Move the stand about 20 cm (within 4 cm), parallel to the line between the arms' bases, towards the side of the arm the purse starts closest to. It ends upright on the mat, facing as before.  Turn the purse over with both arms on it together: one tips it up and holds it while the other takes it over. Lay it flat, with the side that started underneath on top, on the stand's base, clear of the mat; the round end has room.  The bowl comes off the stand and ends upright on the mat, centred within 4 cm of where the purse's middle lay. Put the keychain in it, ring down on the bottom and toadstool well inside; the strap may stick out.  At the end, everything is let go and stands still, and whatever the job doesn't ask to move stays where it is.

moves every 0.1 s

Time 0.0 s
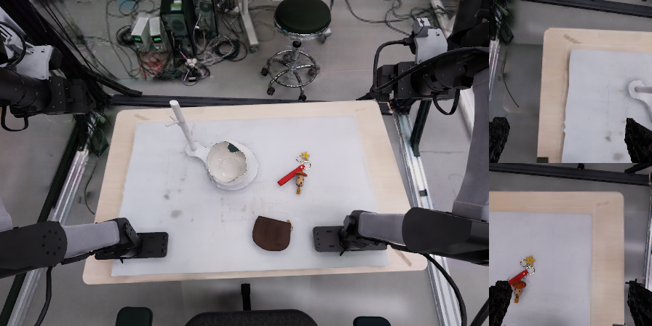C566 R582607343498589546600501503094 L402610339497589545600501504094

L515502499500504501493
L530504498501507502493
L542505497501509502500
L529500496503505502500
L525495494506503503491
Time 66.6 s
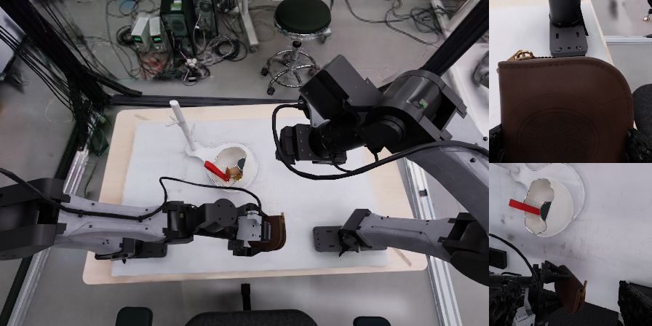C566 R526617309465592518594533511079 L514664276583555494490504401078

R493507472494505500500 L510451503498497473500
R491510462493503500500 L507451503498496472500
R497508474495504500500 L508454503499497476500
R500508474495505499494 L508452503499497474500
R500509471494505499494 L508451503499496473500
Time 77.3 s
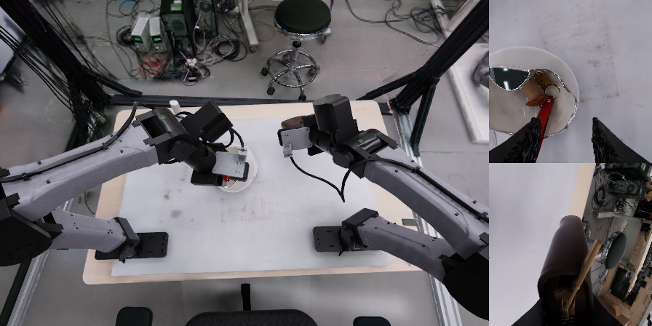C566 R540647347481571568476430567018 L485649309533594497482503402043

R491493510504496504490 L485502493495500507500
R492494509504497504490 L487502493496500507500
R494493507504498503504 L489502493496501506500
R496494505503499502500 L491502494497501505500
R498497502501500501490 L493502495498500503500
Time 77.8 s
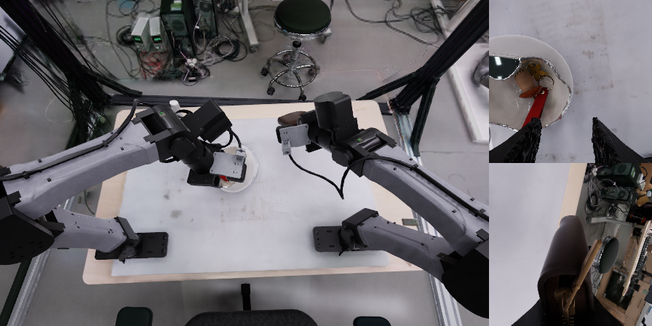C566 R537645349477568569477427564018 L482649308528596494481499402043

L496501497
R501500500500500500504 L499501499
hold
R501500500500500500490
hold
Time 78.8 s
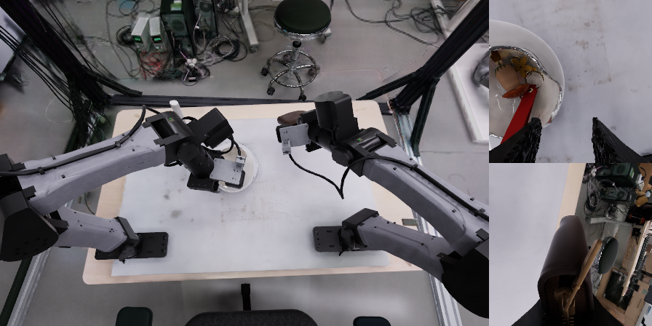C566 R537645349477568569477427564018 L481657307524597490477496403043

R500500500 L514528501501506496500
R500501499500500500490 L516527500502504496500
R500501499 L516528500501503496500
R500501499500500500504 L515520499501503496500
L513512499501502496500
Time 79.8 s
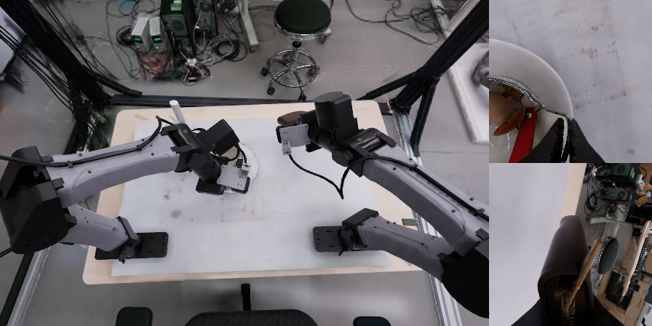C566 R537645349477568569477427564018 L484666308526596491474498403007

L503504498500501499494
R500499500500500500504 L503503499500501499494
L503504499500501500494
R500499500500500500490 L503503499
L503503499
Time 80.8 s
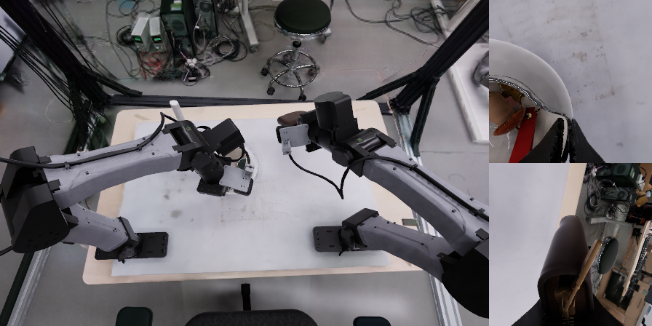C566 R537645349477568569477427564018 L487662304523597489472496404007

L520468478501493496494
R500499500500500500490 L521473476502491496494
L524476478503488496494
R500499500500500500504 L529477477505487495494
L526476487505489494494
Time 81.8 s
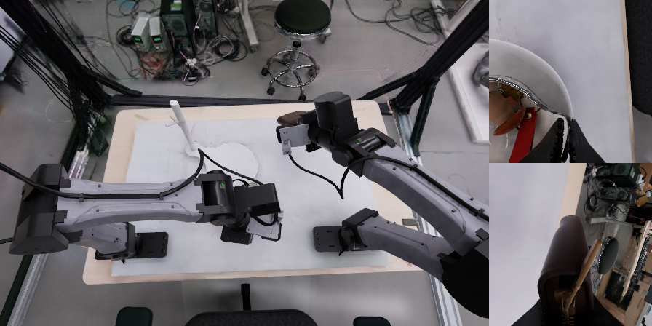C566 R537645349477568569477427564018 L499662277518598489480492402007

R474506486503492502490 L537479489505487491494
R463509481505489503504 L541480486506486491494
R470509484505492503500 L537480487505489490494
R472507487506494504490 L536480488504489490494
R470504488507494505490 L536481489504488491494
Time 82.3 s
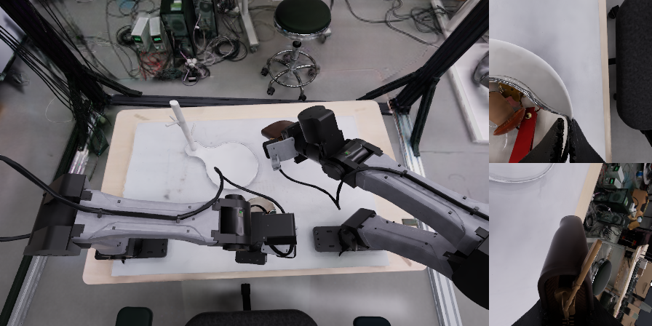C566 R525649342464566566467425558018 L507663267519598492489494401007

R465506484508492506504 L540482486505487491494
R473505489507495505500 L535481488505490491494
R474506490507496505500 L528490495504491491494
R470507490507496505490 L524498503504491491494
R465511486506494505490 L522506506505492491494
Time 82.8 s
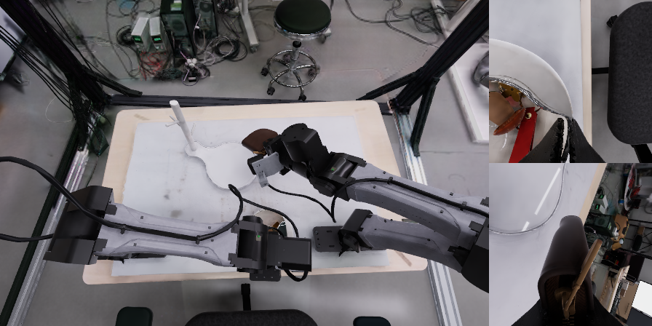C566 R511651334451560563463420547018 L514667259520598494495494400007

R473510490505496504504 L519507507505493492494
R478507493506497505500 L515504507504495493494
R481504495506498505490 L514500508504495493494
R481506494505498504490 L511502509504495495494
R484506495504499504504 L509503510504496496494
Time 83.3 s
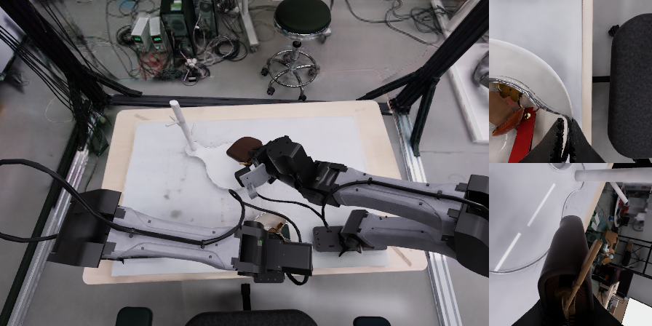C566 R501653329443556560461417540018 L517669259525597495497496400007

R488505496504500503500 L507504510504496497494
R491505497504501503490 L506505510504496497494
R493505498503501502490 L506506510504497497494
R494506498503501502504 L506506510504497497494
R495507498502501502500 L506507510503497497494
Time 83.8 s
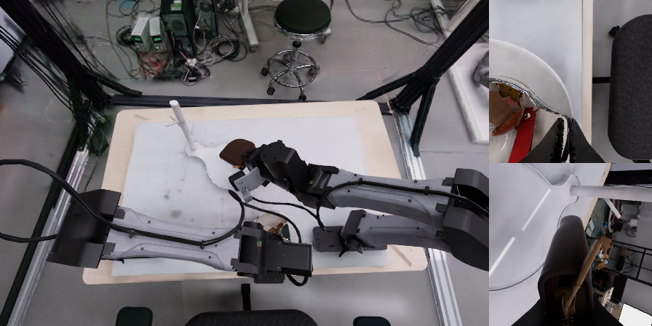C566 R496654327440554559461416537018 L517669258525597495497496400007

R494507497502500502490 L506508510503497498494
R496507497 L506508510503497498494
R499506498502502501504 L506508510503497498494
R501506499 L506508510503497498494
R502507500501503500490 L506508510503497498494
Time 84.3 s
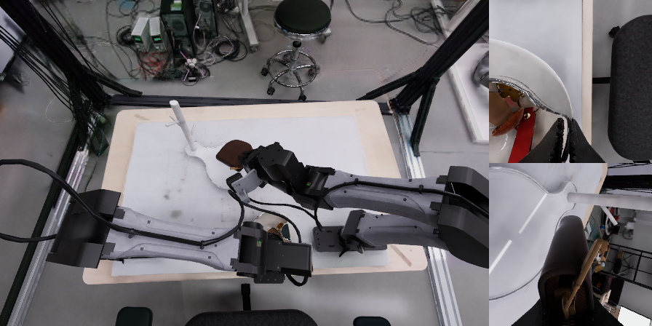C566 R494654326438552558462415535018 L517669258525597495497496400007

R503507500 L506508510503497498494
R503508500501503500504 L506508510503497498494
R503506500 L506508510503497498494
R502503501501502501490 L506508509503497498494
L506508509503497498494
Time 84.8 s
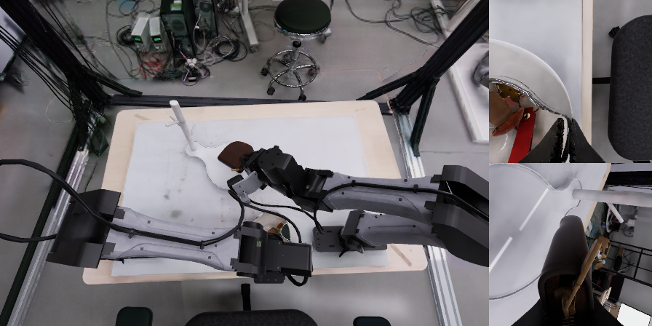C566 R495656326440552560461415535018 L517669258525597495497496400007

R499498501500500501504 L506508510503497498494
L506508510503497498494
R500501499499500500490 L506508510503497498494
L506508510503497498494
R500501500500500500504 L506508510503497498494
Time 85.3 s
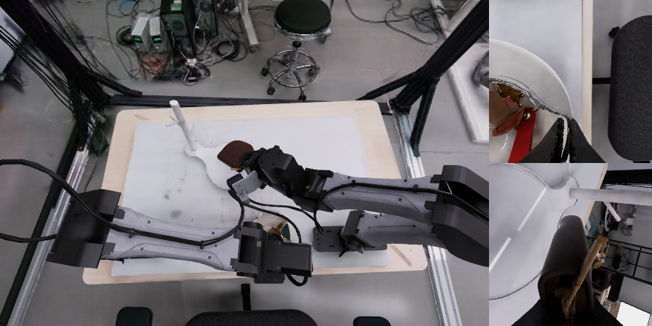C566 R495655326439551561463414535018 L517669258526597495497496400007

R490510505 L505508510503497498530
R480520510500499499490 L505508509503497498530
R479519511 L504506510503497499521
R478509512502499503504 L505498507503497499500
R474496514504499507500 L504494506502498498500
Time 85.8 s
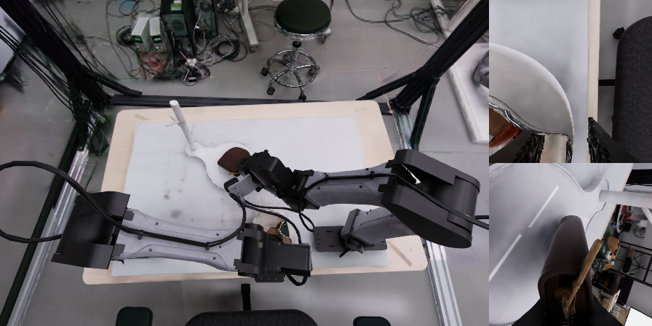C566 R493668328443558559457419539018 L517673259526597498498498400036

R476492512504499508490 L499479503
R482494509503499506490 L494465500
R489496505502499505504 L490451497
R491497504502499504500 L489451497
R493496503501499503528 L485446500499498498500
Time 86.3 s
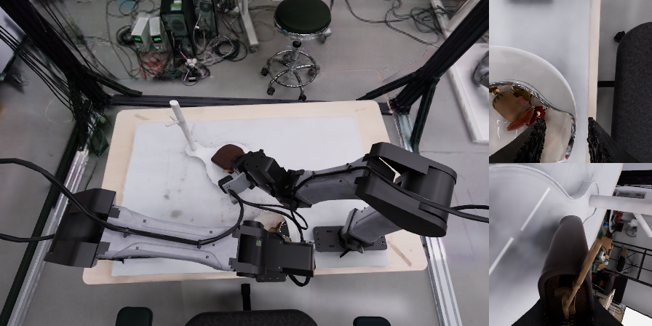C566 R488668330440553560461415536023 L518665260528596499499499400036

R495496502501500502527 L480446503499497499500
R496496501500499501516 L477443505499497500500
R496497501 L479453504
R496497501500499501533 L477455509500496500506
R496497501500500501533 L472457516500494500506
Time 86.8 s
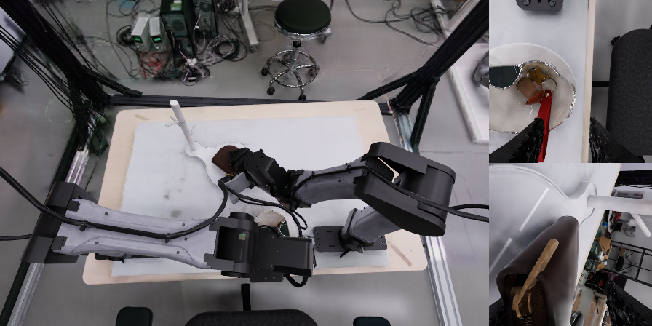C566 R488668330440552561462415536069 L514651261529596500502499400040

R497497501500500501516 L470453522500492499500
R497497501 L474456519500493498500
R497498501 L472455517499493497505
R497498501 L468457516499493498505
R499500500 L464455519499492498500
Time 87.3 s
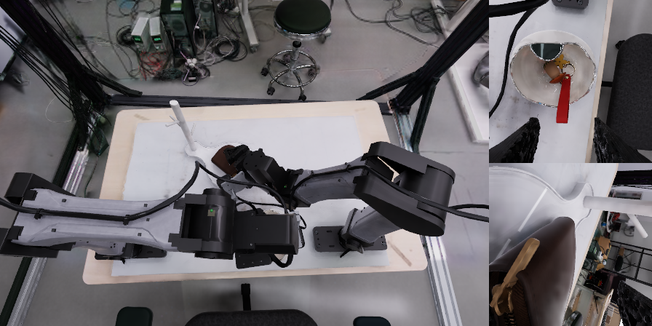C566 R487667331439551561463414535077 L507639269532595503511499401046

L469459515499494498500
R504501496 L468460517500493498505
R508500492 L465463519500492498505
R512500488 L460462523500490498500
R512500489 L466467516500493498500
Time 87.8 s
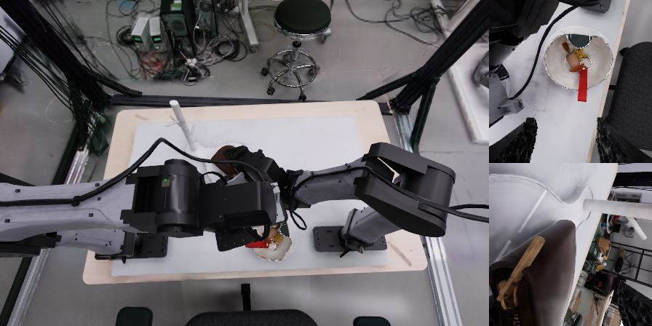C566 R487667330439551560463414535077 L500629276534594506520499402050

R516499488 L467468518500492497500
R518498488 L467472522500491497500
R521499486 L465472527500489496500
R523499485 L464471530500488494506
R525501485500502497500 L465471530501488494506
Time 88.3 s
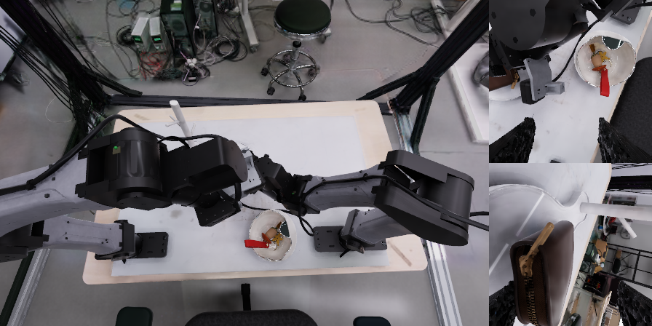C566 R490664325436549560465413534077 L490621289537592513537498407054

R525503487500502496500 L470476525501490494500
R525498487499502495500 L472480525501491495500
R524493488498502494500 L473482527502491495500
R524491488498502493500 L474484526502491495500
R525493488497502491500 L475485526502492494500
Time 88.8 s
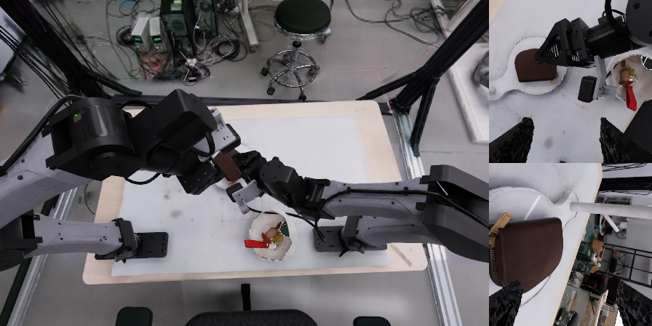C566 R494657322435547560467412533077 L483617303538590522554498416055

R525494488496502490500 L476486527503492493500
R524490489497502490500 L477488530504491493500
R520492492498502492500 L486490517503496494500
R520493494497502491500 L487491517504496493500
R522494494496503489500 L485491522504495493500
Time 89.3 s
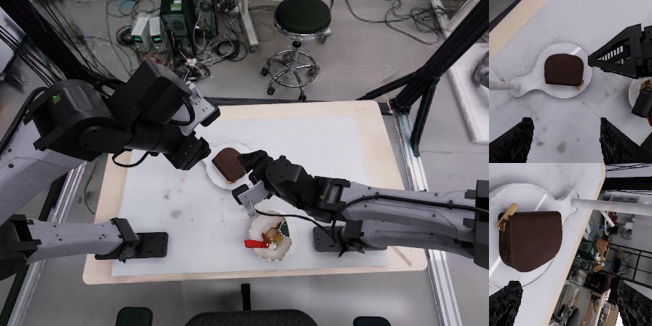C566 R498651318438552558462415536077 L473616317535588532568499427055

R522488494495502489500 L479491530505492492500
R520489495496502491500 L485489522505495493500
R524493493495502489500 L485489519506496493500
R528498491494502488500 L483488521507496493500
R530496490494501488500 L477488525508493493500
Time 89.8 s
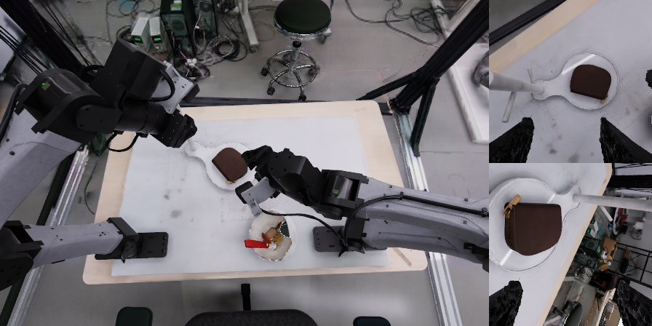C566 R502644316442559556457419540077 L464616330532585542580500439055

R527496492495501490500 L482487519507496494500
R526499492495501490500 L486487514507498494500
R525503493495501490500 L488487510507499494500
R524503493495501491500 L487488509507499495500
R522501494496501492500 L489487506507500495500
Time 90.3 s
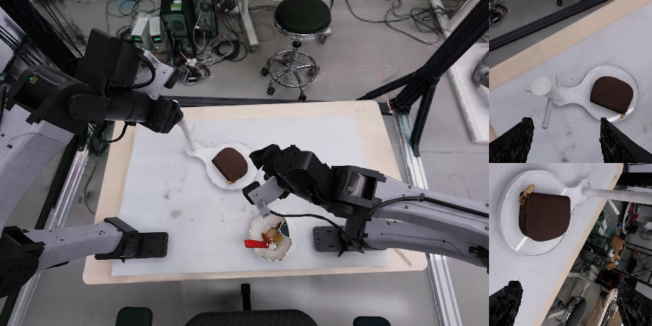C566 R507641314447565555451424543077 L456616338528583549586501449055

R520500494496501493500 L493487504506501495500
R518501494497501494500 L495488502506502496500
R517501495497501495500 L497488500505502496500
R517501495497501495500 L497489500505502496500
R516500496497500496500 L497488500505502496500
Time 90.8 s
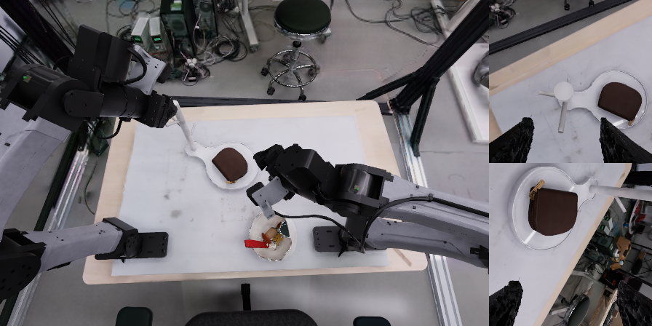C566 R510640313449568553448427544077 L452616342527581552588502452055

R516499496497501496500 L496489500505502496500
R514500496498500497500 L498489499505502496500
R512501495498500497500 L501489497505503496500
R511502496498500497500 L503488495505504496500
R510502496498500497500 L503488494504504496500
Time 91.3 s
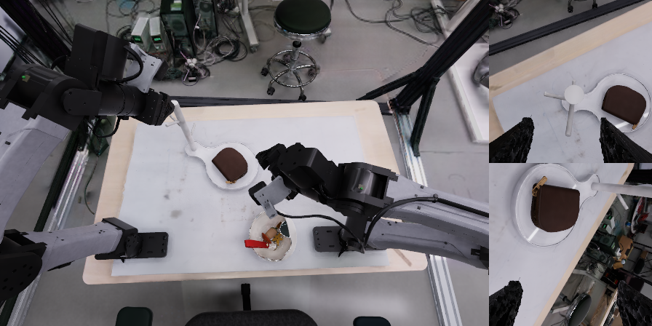C566 R511640313451569553448428545077 L451616343526581553589502454055

R510502496 L503488494504504496500
R509502497 L503488494504504497500
R508501497 L503490495504504497500
R505501498 L502494497502503498500
R503501499 L502499499
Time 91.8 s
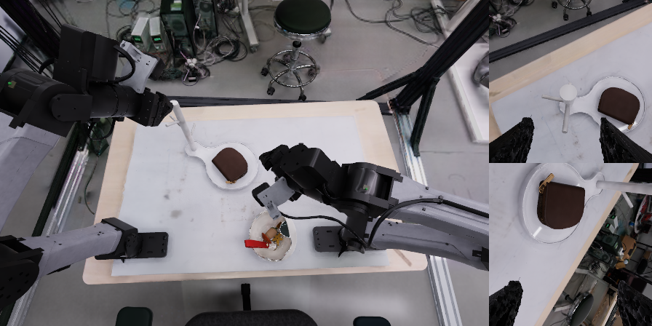C566 R513640312452571552446429546077 L451612341530578555587501451055

hold
hold
hold
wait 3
L503515507
L506528513
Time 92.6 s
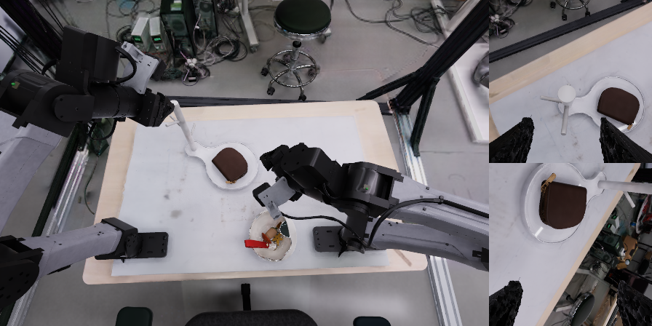C566 R514640312452571552446430547077 L452615342531578554587500450055

L507529513
L508523516501499500495
L510518520503499499495
L511520522
L511522521
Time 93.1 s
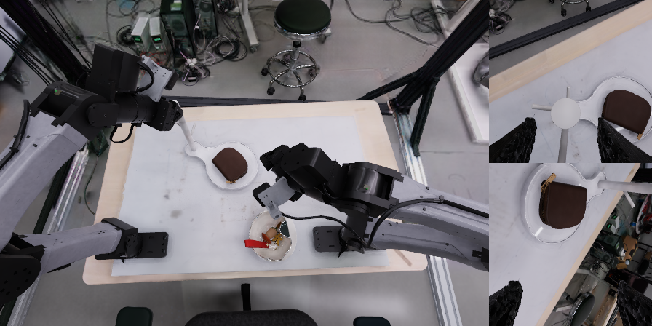C566 R514640312452571552446430547077 L454625346531579553587500450051

L508513516
L505505511
L503499507
L502500505
L501502503
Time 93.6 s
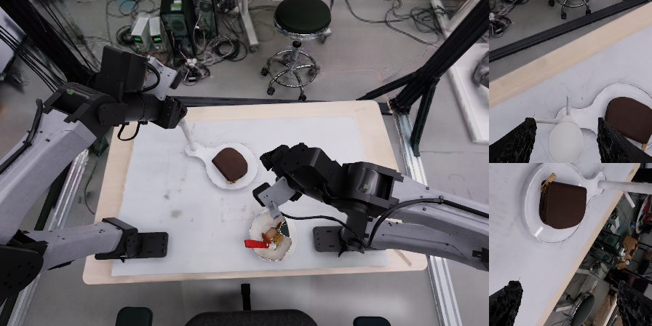C566 R514640312452571552446430547077 L455628349531578555587500450051

L501502503
L501502502
L501502501
L500500501500499500460
L501499500500499500460
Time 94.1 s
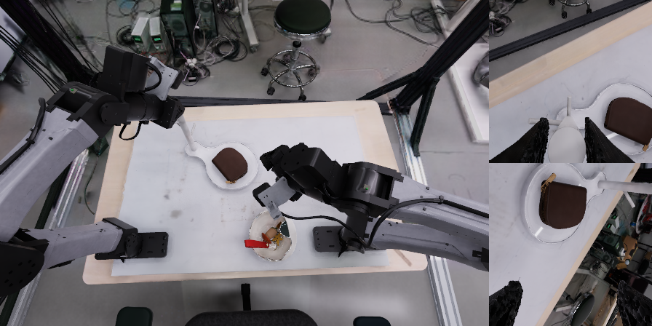C566 R514640312452571552446430547077 L456629350531578554587500450025

L501499500500499500470
L500499500500499500482
L500499500500499500482
L500499500500500500482
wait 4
L504485500
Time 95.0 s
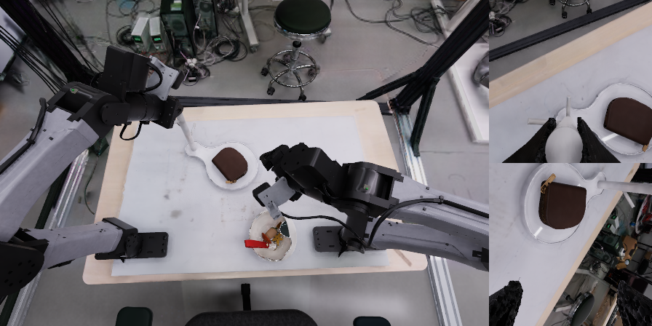C566 R514640312452571552446430546077 L456629350531578554587500451020

L508472501
L521469500
L532469499
L529474498503499495490
L534478500503499493490
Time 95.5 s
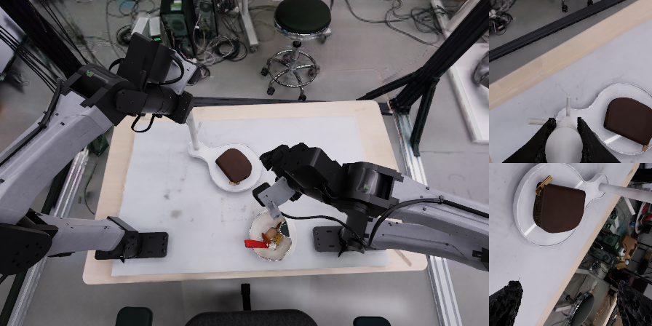C566 R514640312452571552446430546077 L464625349525582551586505449020

L537478502503497492490
L540477504504498492490
L545479505504498491490
L545480505504497491490
L541479506505497491490
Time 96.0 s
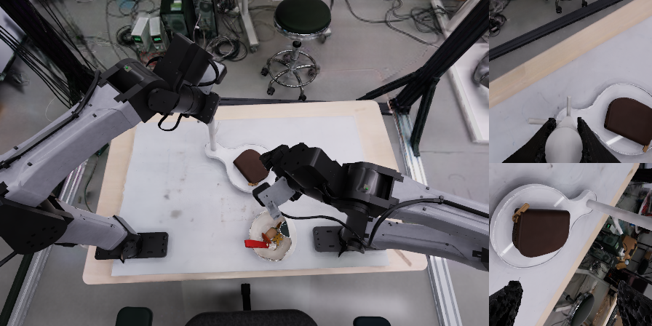C566 R514640312452571552446430546077 L477625349525582551586506449020

L543479505504497491490
L544478505504497492490
L542478506504498492490
L543479505504498492490
L542481505504497492490
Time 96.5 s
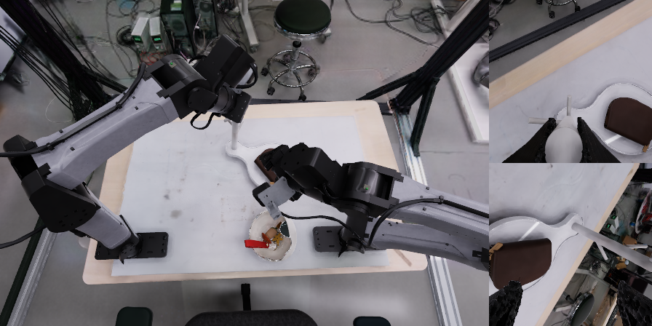C566 R514640312452571552446430546077 L494625350525582551586506449020

L538480505504497492490
L529487504503497492490
L520494503503497492490
L511500504503498493490
L510508505503499494490
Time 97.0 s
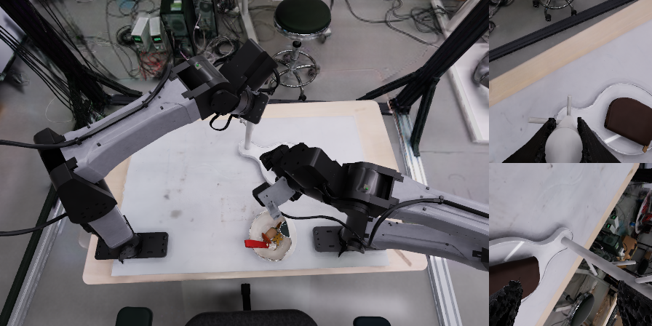C566 R514640312452571552446430546077 L504626350526581552587505450020

L508507505503499494490
L505503503503500496490
L501499500502501498532
L500498500502501499532
L500498500502501499524
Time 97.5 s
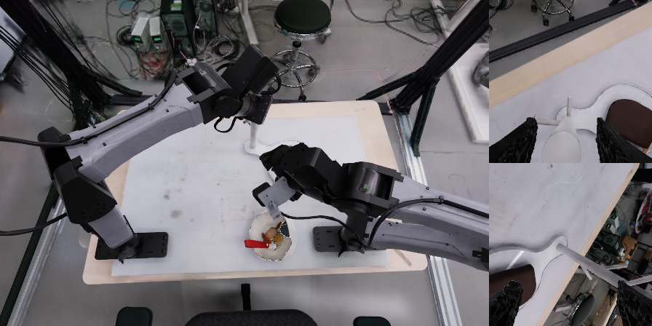C566 R514640312452571552446430546077 L506629351529579554587501452050

L498498499
L497498498
L497495498
L497493499
L498492499
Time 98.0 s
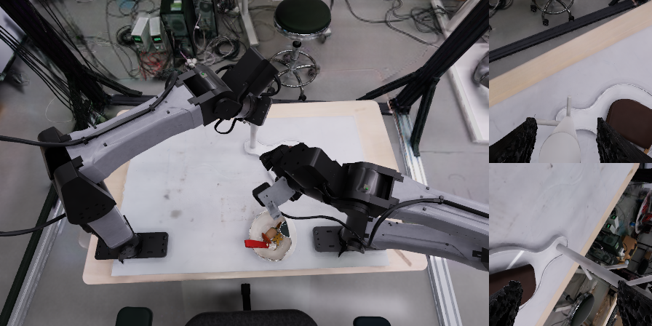C566 R514640312452571552446430546077 L506629351529579554587501451050

L492473489
L487456478
L482439469
L478430465
L477455474497498502500
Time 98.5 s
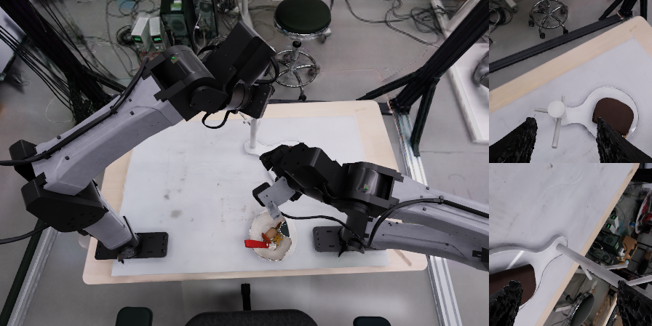C566 R514640312452571552446430546077 L505607344536573558586499448050

L479487484495497505500
L483513492493497508500
L490518497494497508500
L493514499495497506500
L495512500496497505500
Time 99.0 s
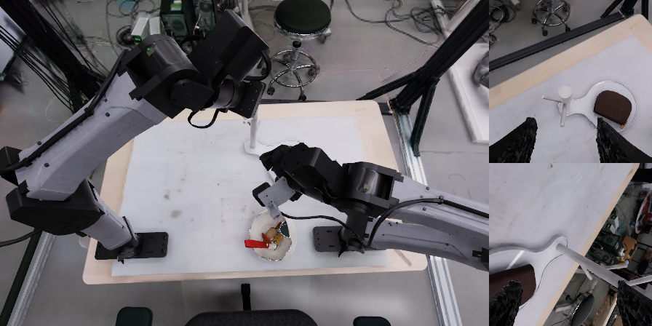C566 R514640312452571552446430546077 L501604340533575557586500449050

L497510500496498504500
L500508502498499503500
L502508503
L502506502
L501502502
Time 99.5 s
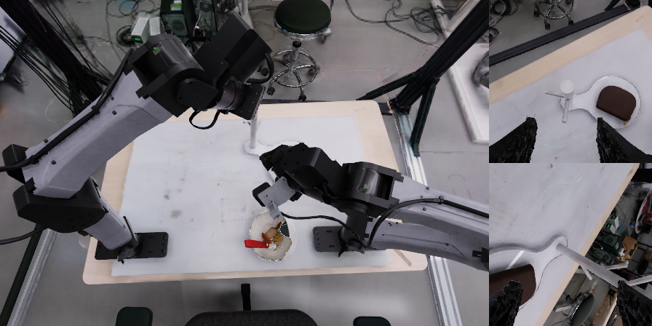C566 R514640312452571552446430546077 L500607340530578555587502451050

hold
hold
hold
hold
hold
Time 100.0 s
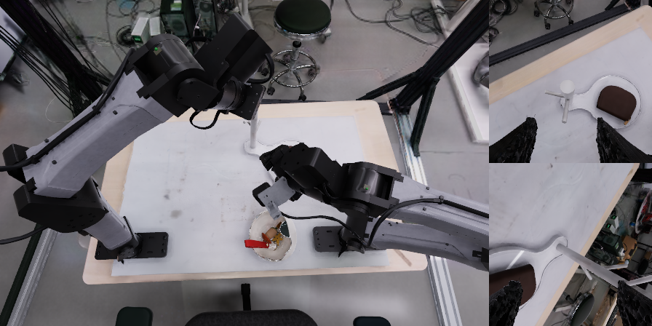C566 R514640312452571552446430546077 L500607340529578555587502451050

hold
hold
hold
hold
hold
